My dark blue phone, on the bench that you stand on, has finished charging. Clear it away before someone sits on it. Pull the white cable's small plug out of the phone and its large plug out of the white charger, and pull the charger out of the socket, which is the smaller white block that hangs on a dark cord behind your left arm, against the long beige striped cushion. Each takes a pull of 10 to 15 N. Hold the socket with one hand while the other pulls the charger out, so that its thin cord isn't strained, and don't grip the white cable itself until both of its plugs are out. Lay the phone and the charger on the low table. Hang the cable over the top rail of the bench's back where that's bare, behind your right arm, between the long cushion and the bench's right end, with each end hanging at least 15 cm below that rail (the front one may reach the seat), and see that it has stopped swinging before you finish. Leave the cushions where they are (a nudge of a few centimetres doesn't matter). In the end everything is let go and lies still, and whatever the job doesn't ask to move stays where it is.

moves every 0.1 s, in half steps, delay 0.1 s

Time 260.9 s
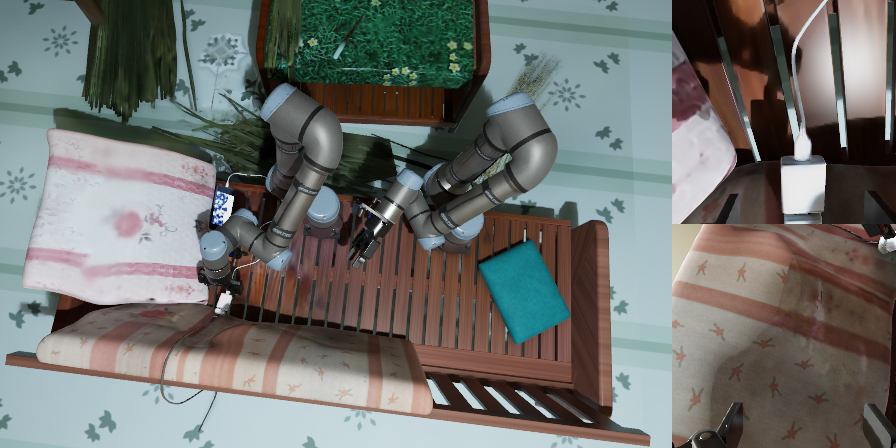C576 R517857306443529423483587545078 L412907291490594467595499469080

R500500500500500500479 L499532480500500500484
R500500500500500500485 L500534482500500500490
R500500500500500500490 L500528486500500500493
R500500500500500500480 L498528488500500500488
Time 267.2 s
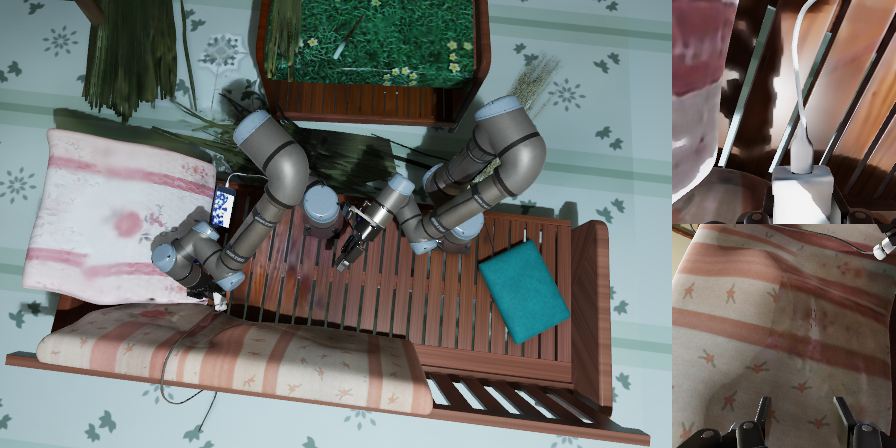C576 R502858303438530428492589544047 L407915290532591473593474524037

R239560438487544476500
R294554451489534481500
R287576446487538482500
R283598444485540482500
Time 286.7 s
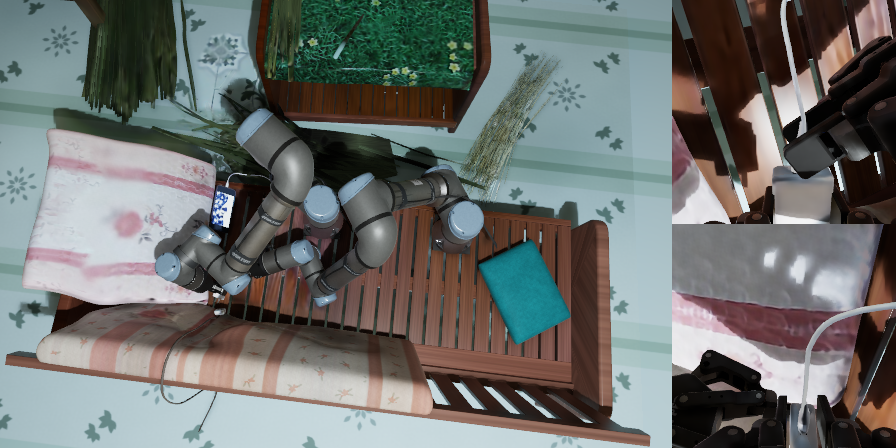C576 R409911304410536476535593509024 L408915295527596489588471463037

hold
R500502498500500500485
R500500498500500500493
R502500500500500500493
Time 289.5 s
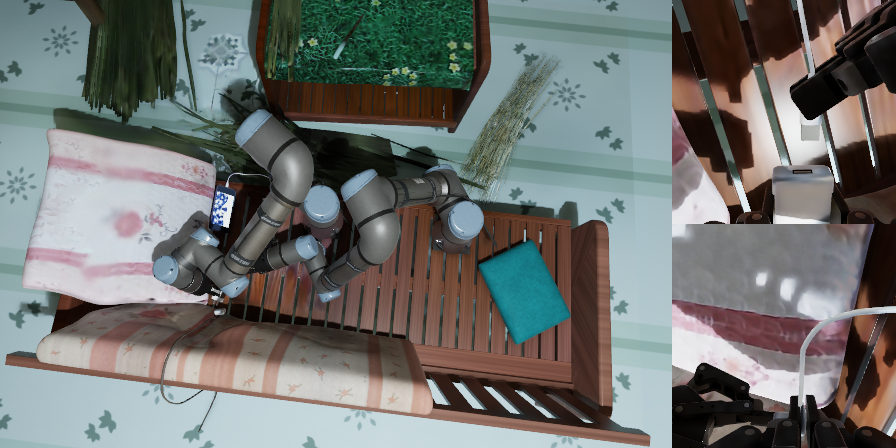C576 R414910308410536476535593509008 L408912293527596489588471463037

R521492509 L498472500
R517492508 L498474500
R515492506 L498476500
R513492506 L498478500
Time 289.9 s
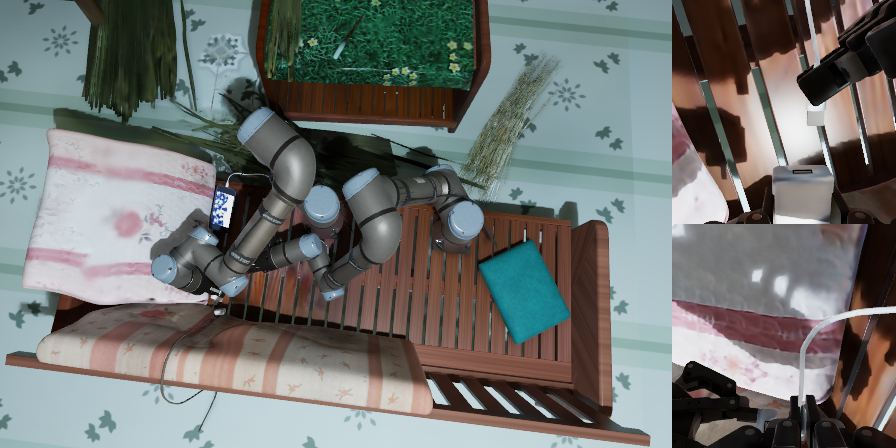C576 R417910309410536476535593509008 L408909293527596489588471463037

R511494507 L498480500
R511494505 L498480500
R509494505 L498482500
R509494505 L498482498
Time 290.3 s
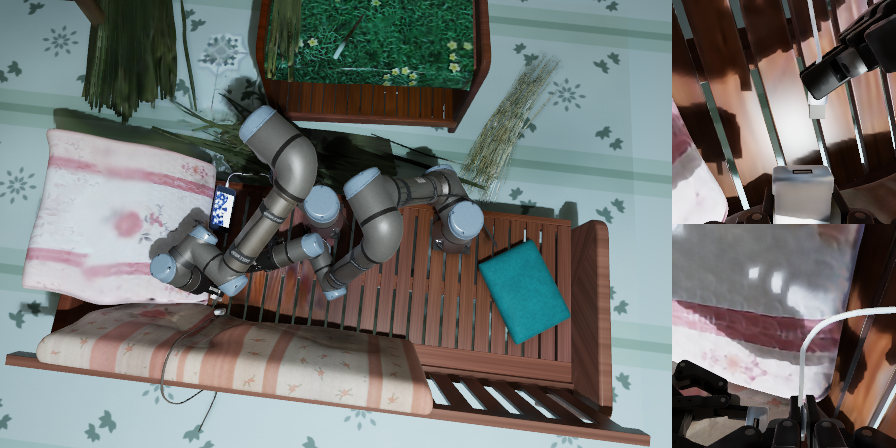C576 R418910310410536476535593509008 L408907293527596489588471463037

R507494505 L498484498
R504494503 L498488498
R503494504 L498488498
R502494502 L498490500
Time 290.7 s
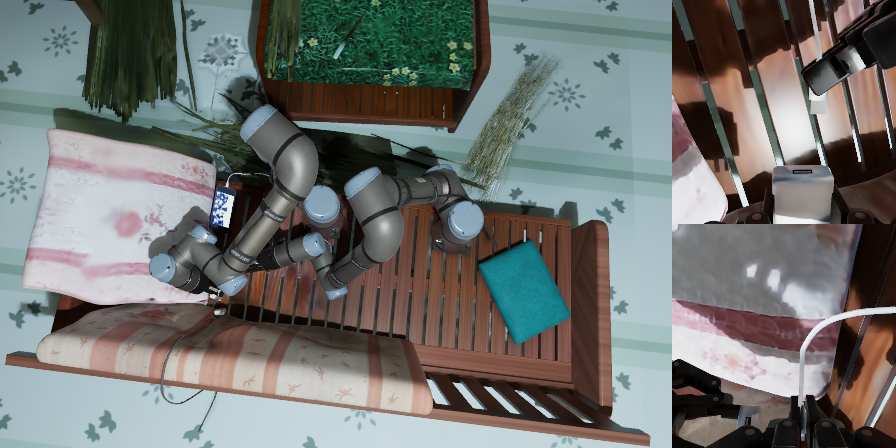C576 R419910310410536476535593509008 L408905293527596489588471463037

R500494502 L498490500
R500496502 L498490500
L498490500
L498488498
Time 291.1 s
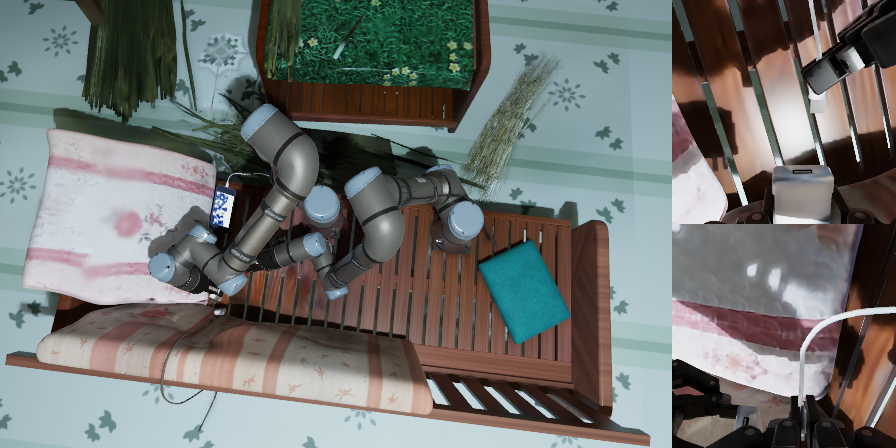C576 R419909310410536476535593509008 L408904294527596489588471463037

L498488498
L498488498
L498490498
L498490500
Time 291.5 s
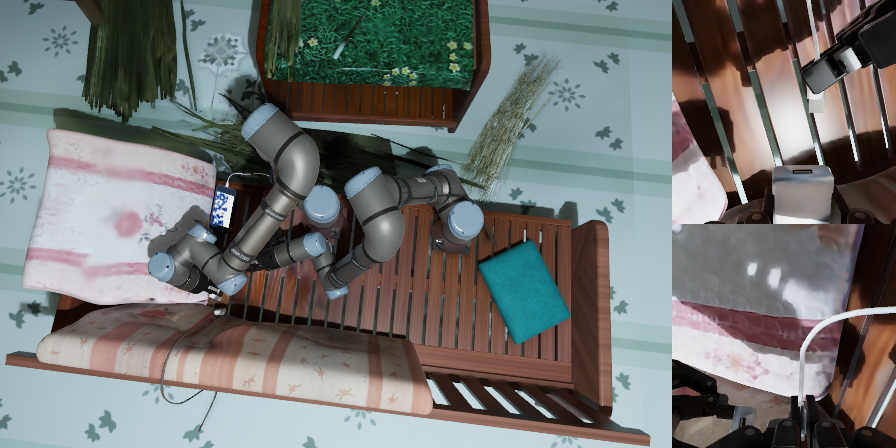C576 R419909310410535476534593509008 L408903294527596489588471463037

L498490500
L498492500
L498494498
L498494498
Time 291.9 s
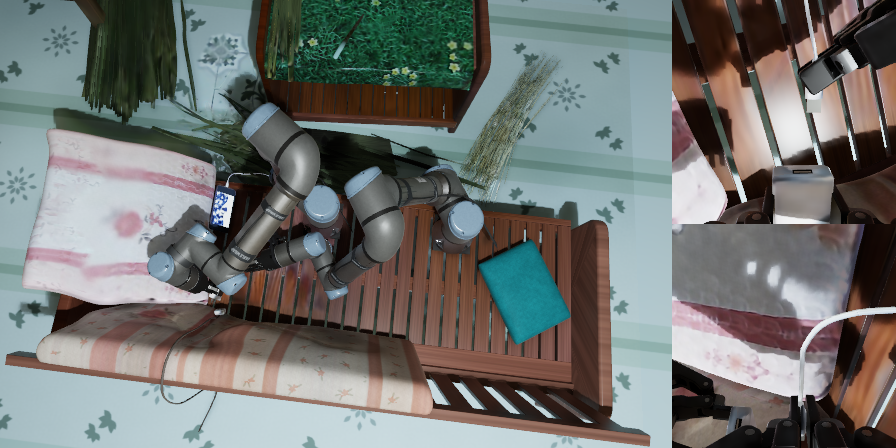C576 R419909310410535476534593509008 L408902294527596489588471463037

L498496498
L498496498
hold
hold
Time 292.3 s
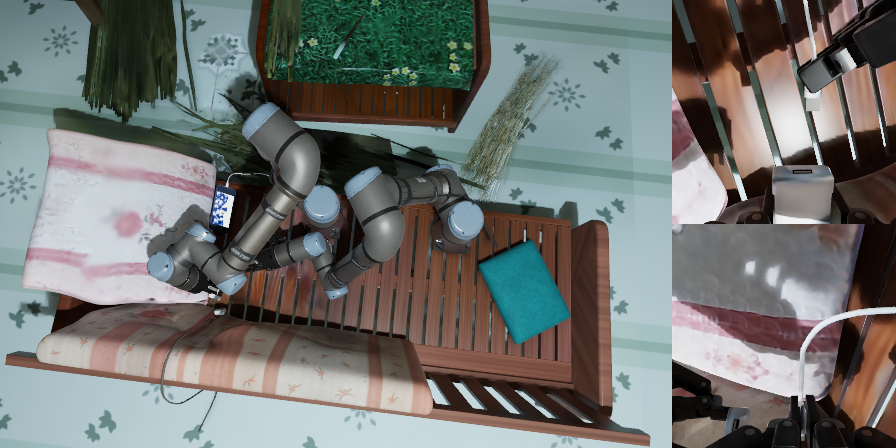C576 R419909310410535476534593509008 L408902293527596489588471463037

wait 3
R501500496502498498493
R510504485505496493493
R524508467510492485493
R541512448515486476493
R565520429520482467493
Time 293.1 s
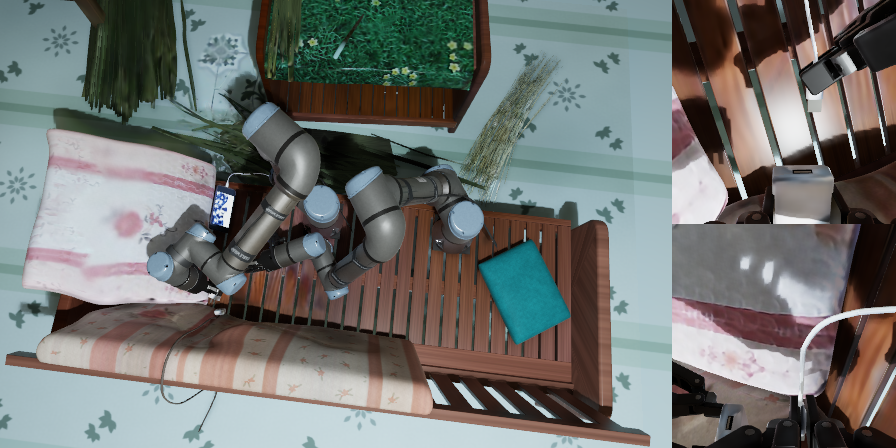C576 R421910308412540475538592512008 L408901293527596489588471463037

R590528417525476458493
R617534410530472452493
R645540410535468447493
R670544417539466442493
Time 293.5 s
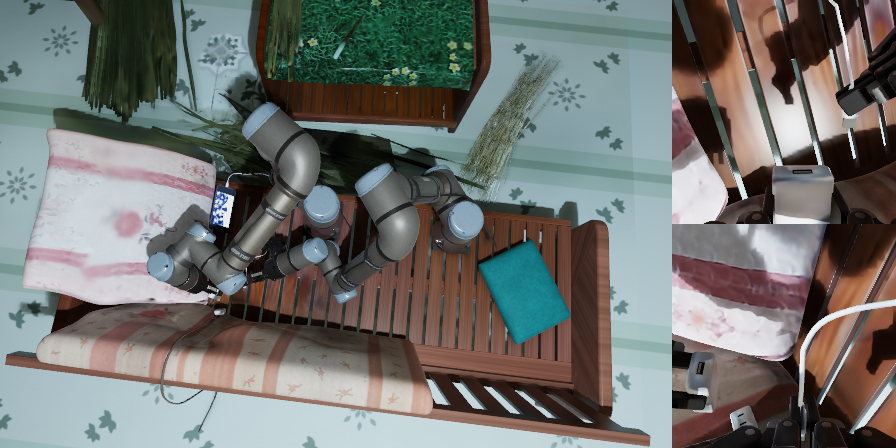C576 R432913298423557472552582526008 L408901293527596489588471463037

R694546429542464440493
R713548447544462440493
R723546466545462442493
R728544483543462444493
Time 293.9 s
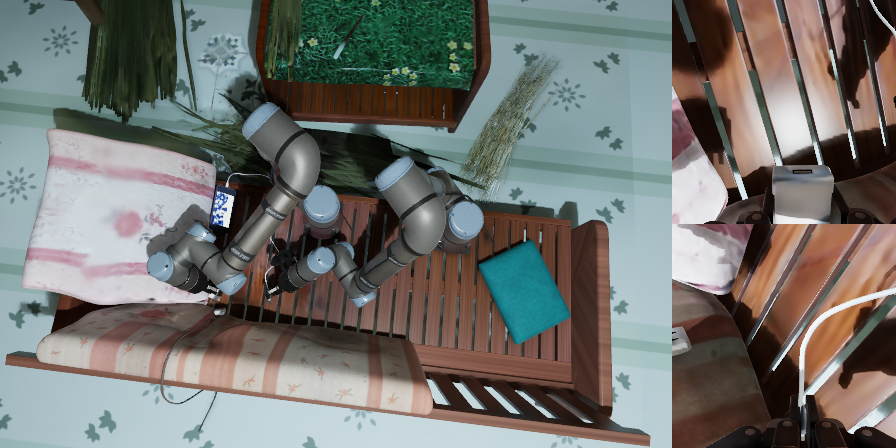C576 R454919289444579474564561547008 L408902293527596489588471463037

R722538500541464446493
R708534514538468451493
R685526524533472457493
R655520526526478466493
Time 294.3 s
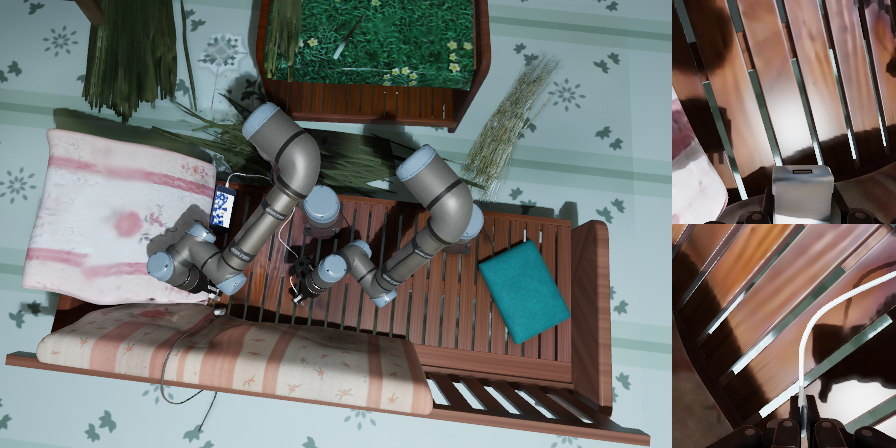C576 R480924289466593482567537565008 L408902293527596489588471463037

R614514523519484475493
R575508516512490484493
R544504510507494491493
R523502505503496496493
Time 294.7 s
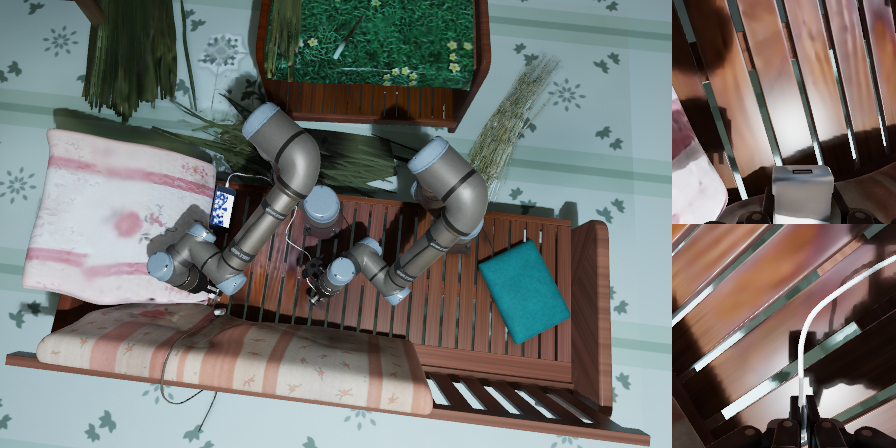C576 R493926292477596488566525571008 L408902293527596489588471463037

R512500502
R506500501
R504500499
hold
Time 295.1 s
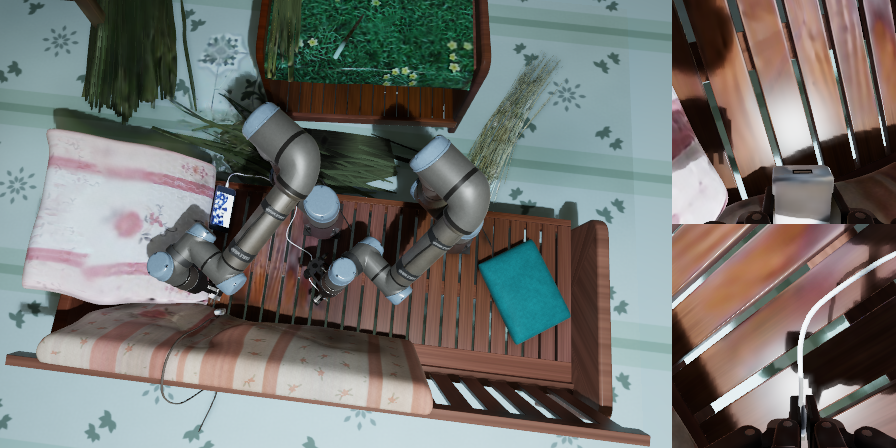C576 R494926292478597488565524572008 L408902293527596489588471463037

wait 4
R500506500
R500514500
R500524500
R500534500
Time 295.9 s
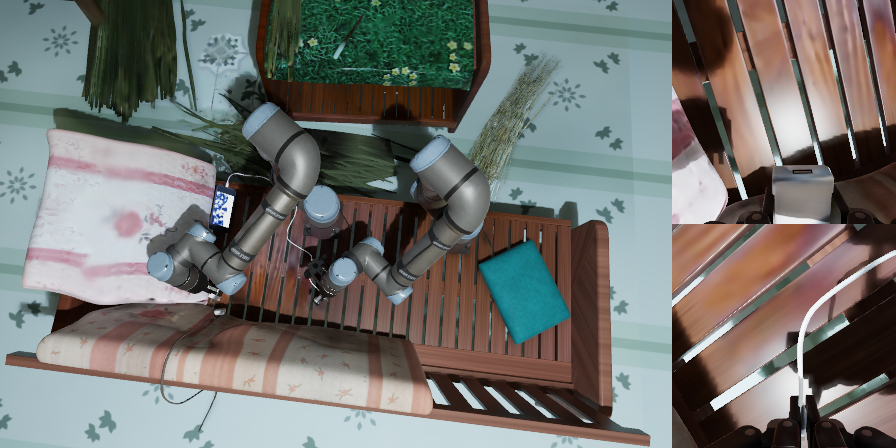C576 R495926292478597488565524572008 L408902293527596489588471463037

R500540500
R498544500
R498542500
R500538502
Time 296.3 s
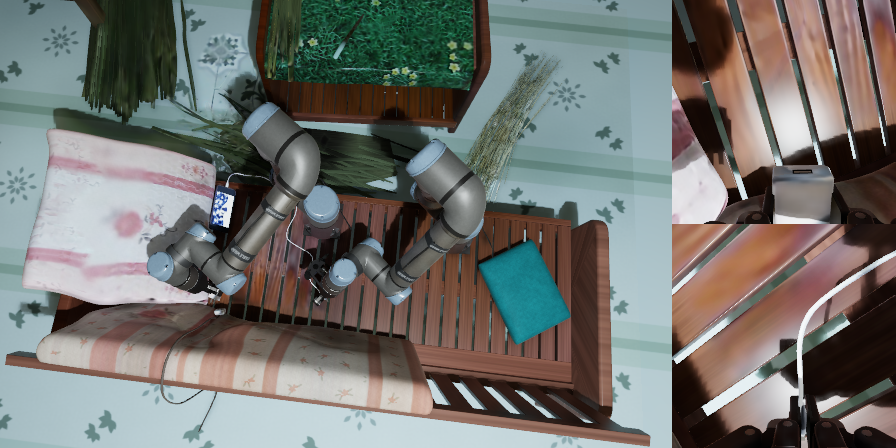C576 R494931292478597488565524572008 L408902293527596489588471463037

R500528502500500500523
R500520502500500500523
R503516504502500498523
R504514503502500498523
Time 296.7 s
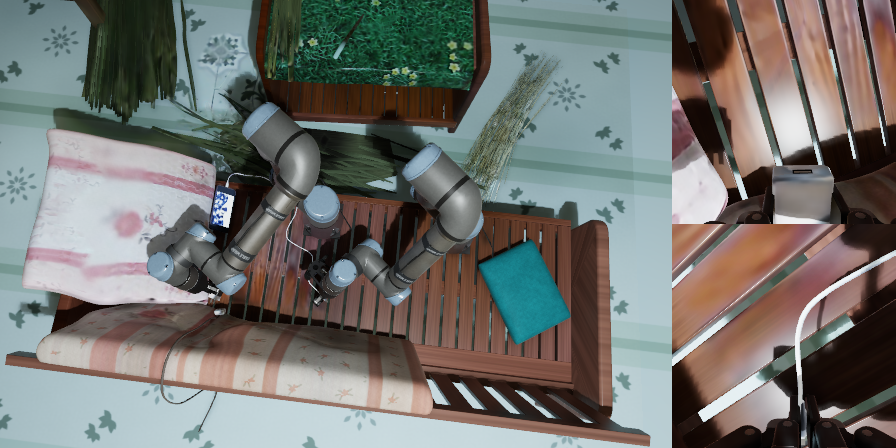C576 R494933292477597488565525572012 L408902293527596489588471463037

R502508502502500498519
R500504502
hold
hold
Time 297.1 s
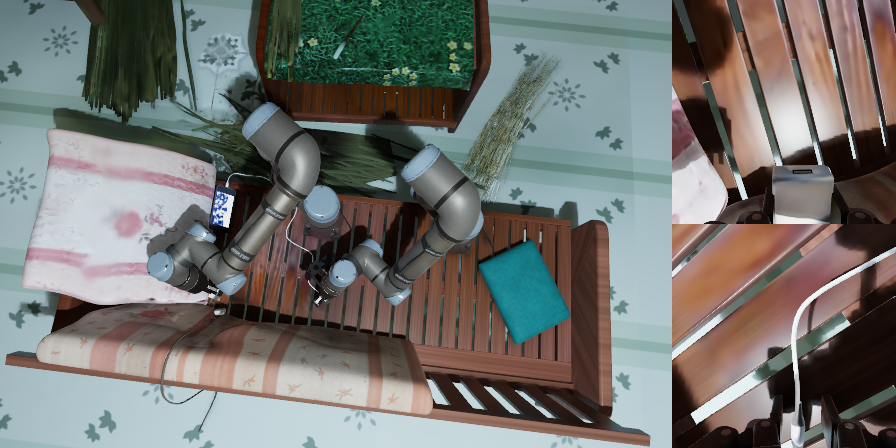C576 R495934292478597488565524572031 L408902293527596489588471463037

hold
hold
hold
hold
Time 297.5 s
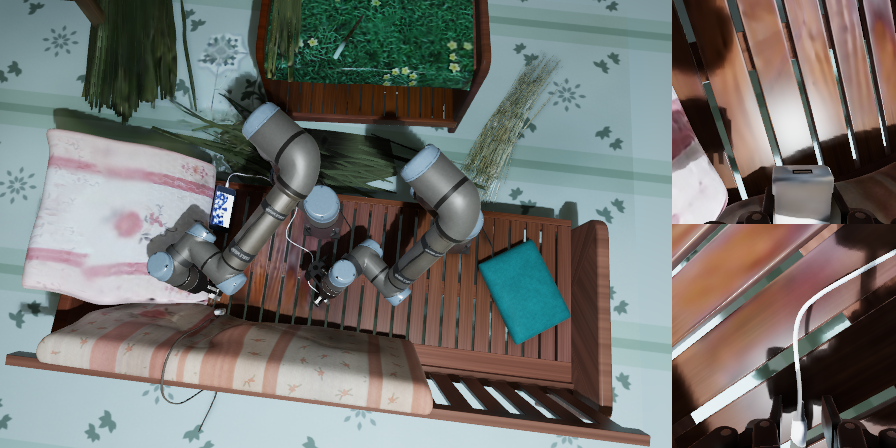C576 R494934292478597488565524572031 L408902293527596489588471463037

hold
R502494500
R502484500
R504474499
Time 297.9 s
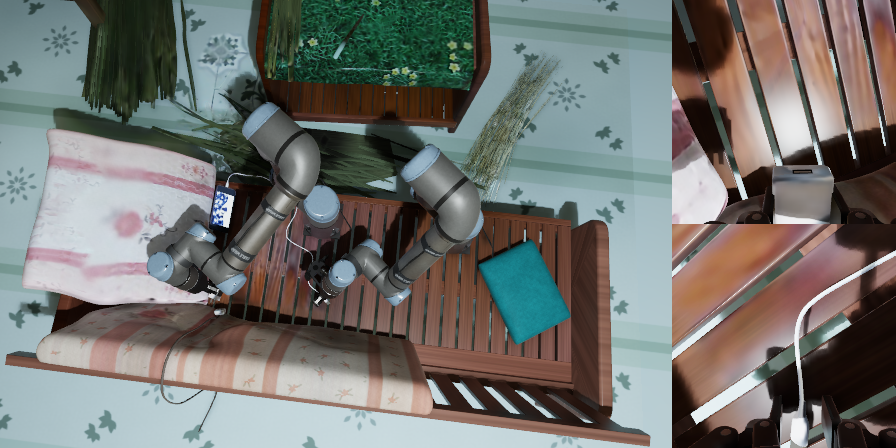C576 R495934292478597488565523572031 L408902293527596489588471463037

R506462499
R504462497
R504458497
R506456497
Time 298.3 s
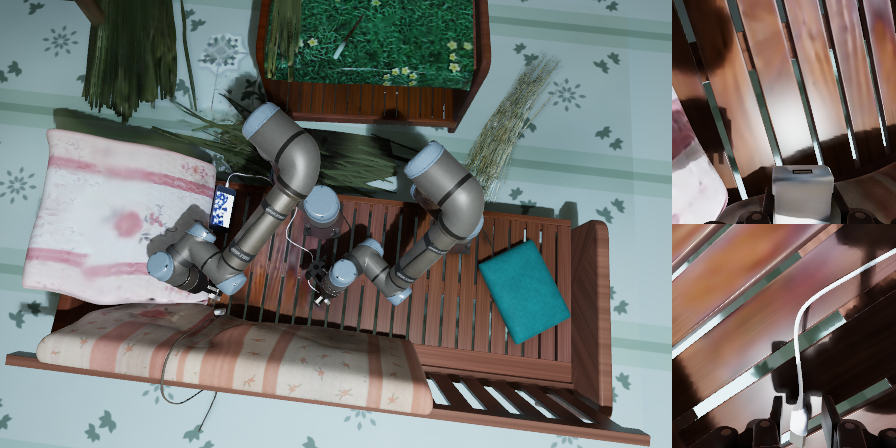C576 R496931292479597489565523572031 L408902293527596489588471463037

R504462497
R504458497
R506456497
R504462497
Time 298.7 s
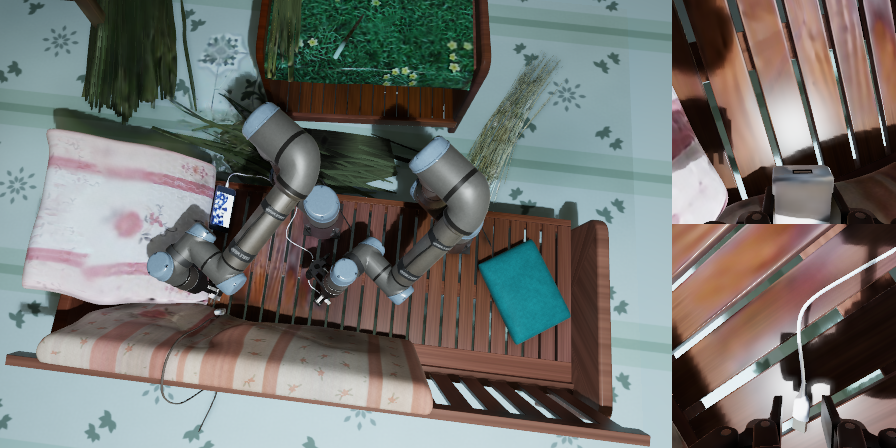C576 R496926292479597489565523572031 L408902293527596489588471463037

R504462497
R504464497
R502470498
R500478498
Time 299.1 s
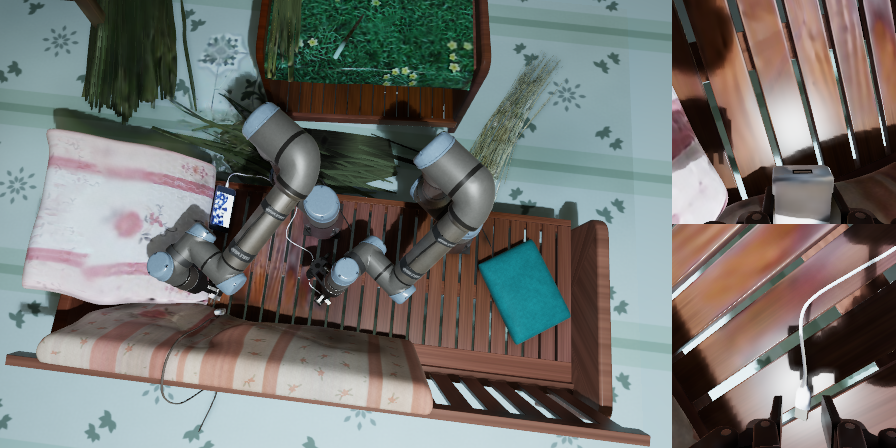C576 R497923292479597489565523572031 L408902293527596489588471463037

R500484498
R498490498
R498492498
R498494498
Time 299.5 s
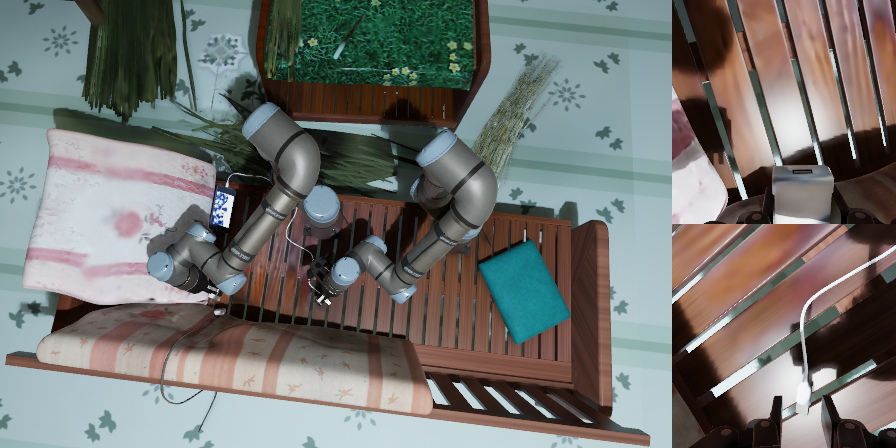C576 R497921292479597488565523572031 L408902293527596489588471463037

R498494498
hold
hold
hold
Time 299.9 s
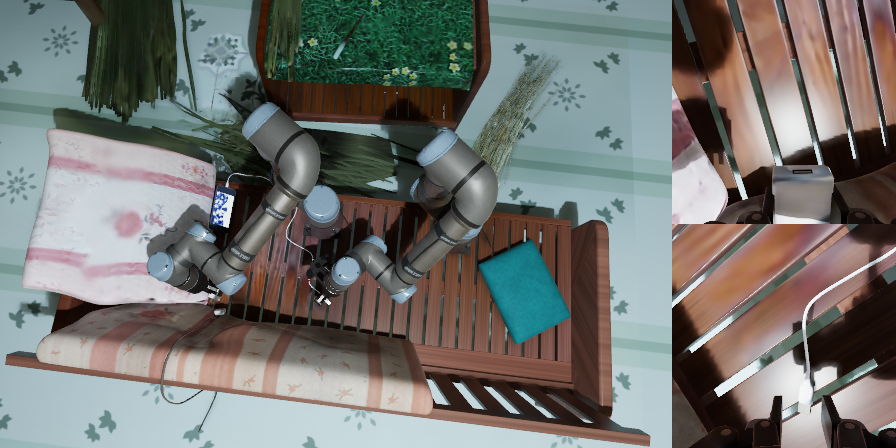C576 R497921292478597488565523572031 L408902293527596489588471463037

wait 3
L493498509500504500490
L478488533500506502490
L453474571499512504490
L427454621499518506490
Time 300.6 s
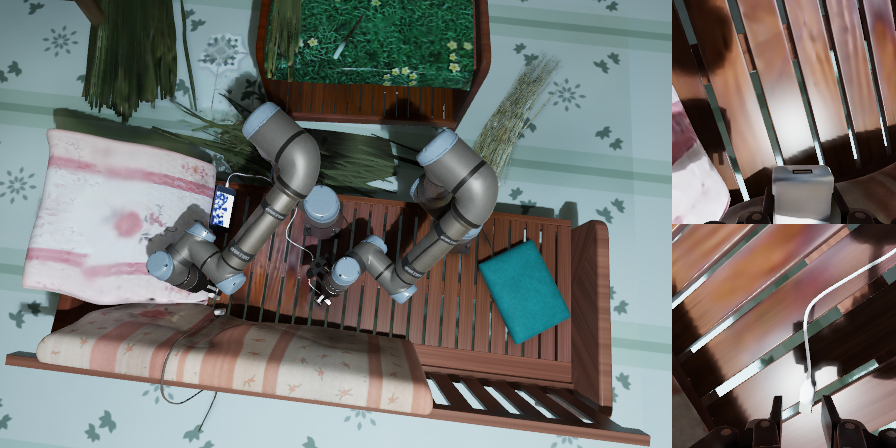C576 R497920292478597488565524572031 L406901296527596489588471462037

L408436674497526508490
L399418725499532510490
L421432690499526510490
L429422725499530510490
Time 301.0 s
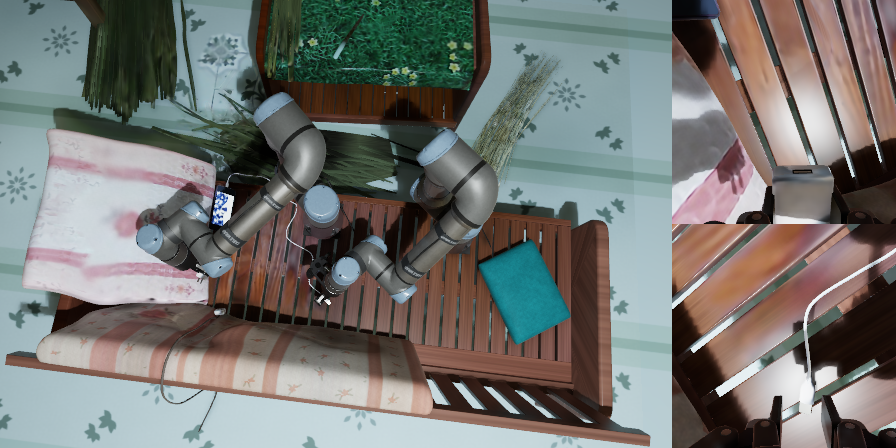C576 R497920292478597488565524572031 L395894316522596485584474453037

L446412759502534512490
L462426715501528510490
L482414753503532510490
L510406781504536512490
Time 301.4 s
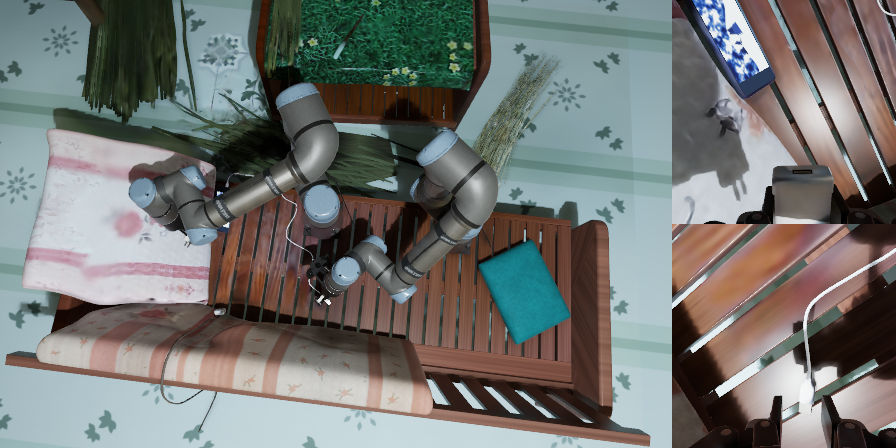C576 R497921292478597488565523572031 L389884344516597484579477442037

L515424728503530510490
L542414755505534509490
L572410763505536509490
L566426709505528507490
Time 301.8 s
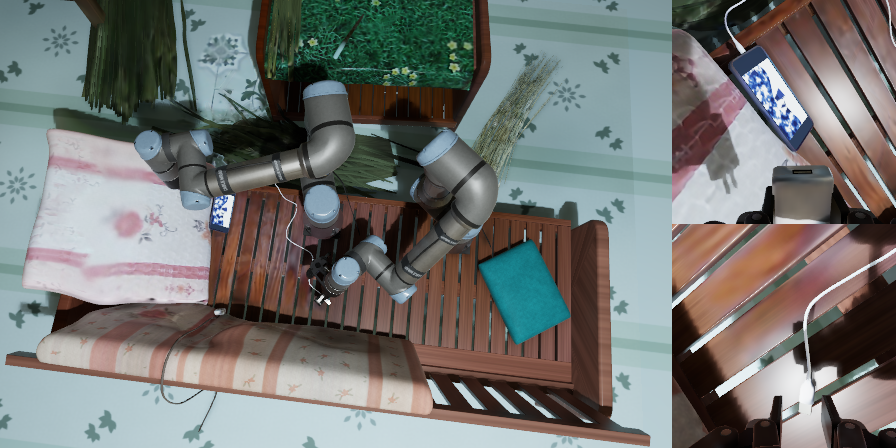C576 R497921292478597488565523572031 L391874374510598483571481432037

L592420718505530507490
L613420709507530505490
L630420704507532505490
L608438657506526503490
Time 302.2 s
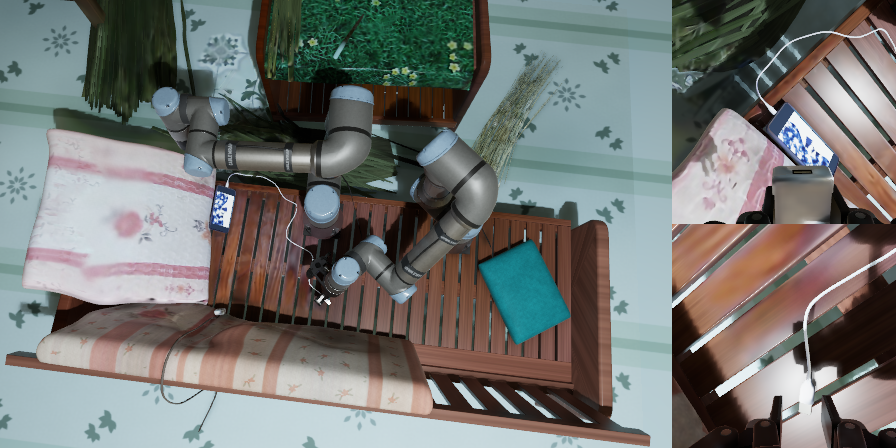C576 R497921292478597488565523572031 L402865401505599485562485423037

L609442635506524503490
L597452608504520503490
L580462582504516501490
L556474555502510502490
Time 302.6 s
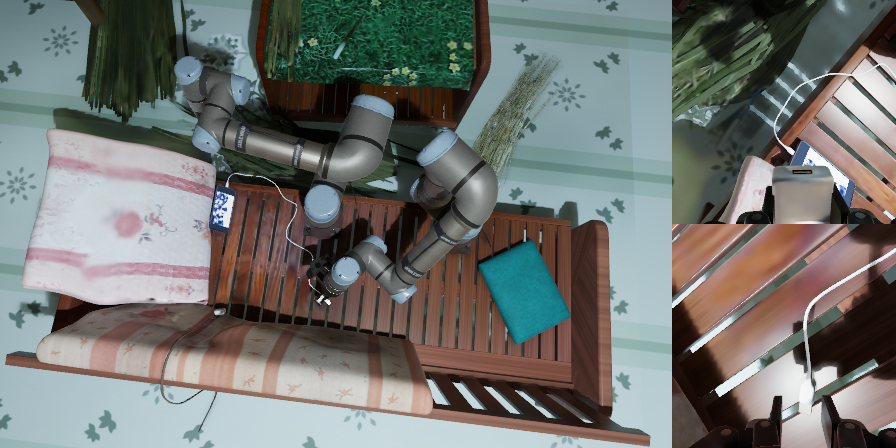C576 R497921292478597488565523572031 L415858417503599487554487417037

L535484534502506502490
L519490518
L509494509
L504496503
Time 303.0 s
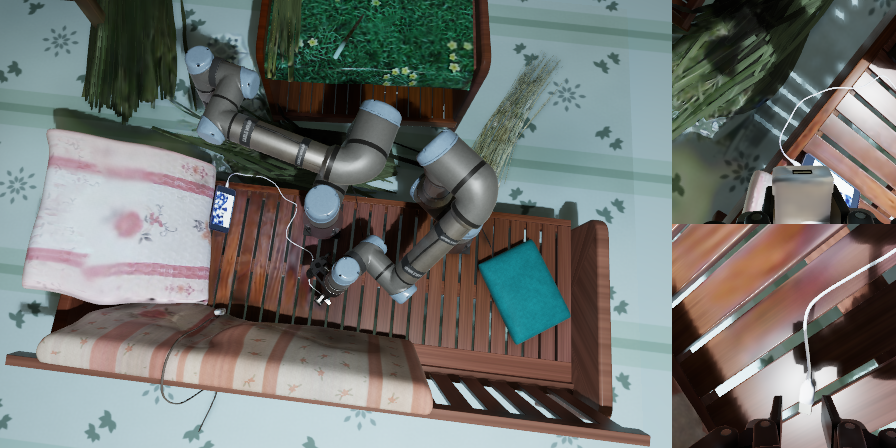C576 R497921292478597488565523572031 L419857420502599487552488415037

L502498502
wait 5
L501500504
L501500520498502500490
L504498546498506500490
L511496579498510502490
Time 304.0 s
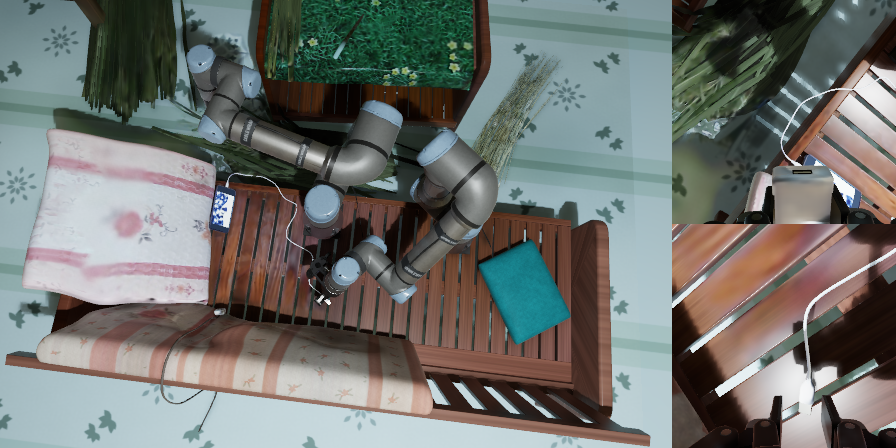C576 R497921292478597488565523572031 L419856422501599487552488415037

L519496614499516504490
L532498651497520504490
L551500685497524506490
L577502714497526506490
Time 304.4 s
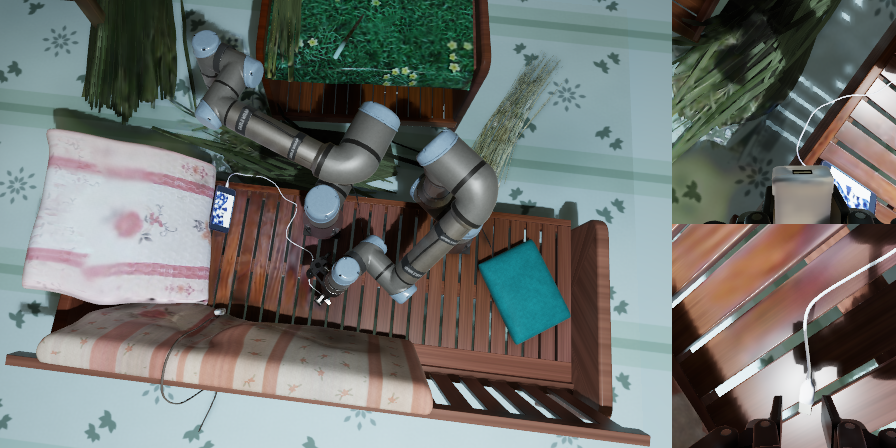C576 R497921292478597488565523572031 L422856436499599487546488412037

L607508740499530508490
L592508691499524506490
L622512704499526508490
L656518715499528508490
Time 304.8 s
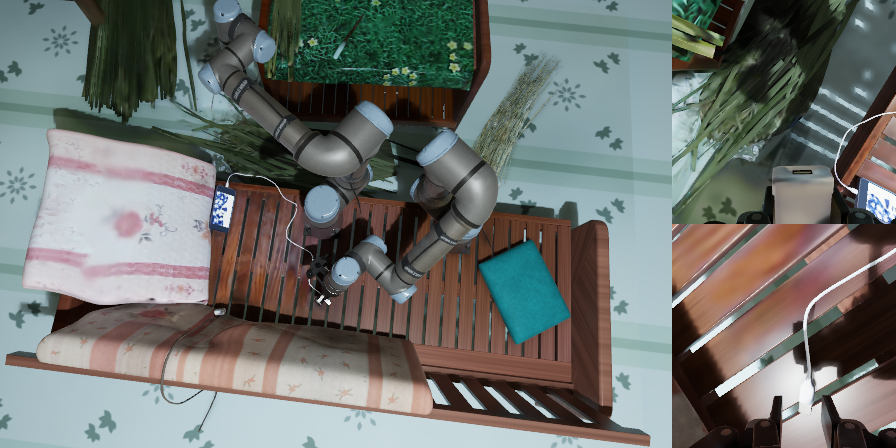C576 R497921292478597488565523572031 L433857462495599486536489407037

L632516672501522508490
L675524690501526508490
L718532699503528508490
L685528657501524506490
